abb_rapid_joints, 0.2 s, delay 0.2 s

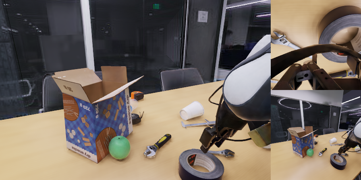R joints -10 -31 32 -175 43 165 -24, 364 57 89, 35 5 -94, -8 100 2, 60. Camera 62 437 408, 88 -37 -29, -40 -92 -2
MoveAbsJ [-9.8,-31.2,31.9,-175.0,42.9,165.2,-23.7], vmax, fine, tool0;
g_MoveTo 60.0;

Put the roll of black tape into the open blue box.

MoveAbsJ [-11.5,-32.2,33.6,-175.4,45.5,165.7,-27.0], vmax, fine, tool0;
g_MoveTo 59.6;
